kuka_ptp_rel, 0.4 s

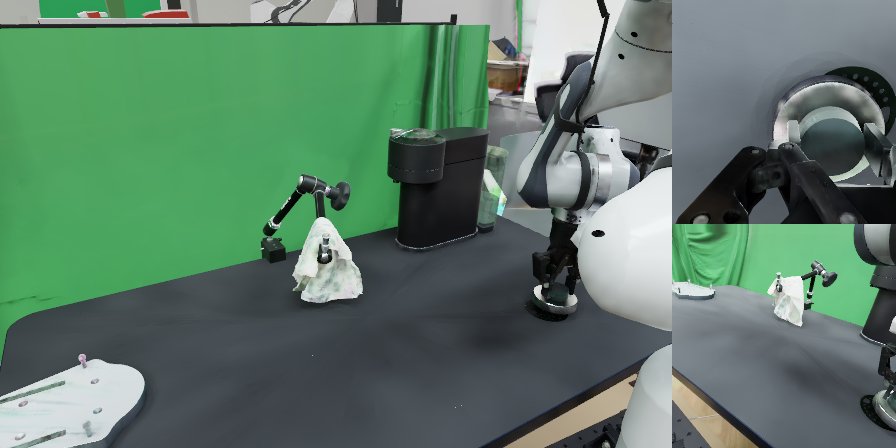R joints -40 28 2 -129 -1 157 -29, 420 -336 43, 1 -1 -100, 18 98 -1, 47. Camera -146 422 561, 84 -37 -41, -41 -91 0

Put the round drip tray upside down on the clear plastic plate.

PTP_REL {A1 5.09, A2 -9.69, A3 1.55, A4 -7.66, A5 0.02, A6 -1.98, A7 6.68}
GRIP(6.6)
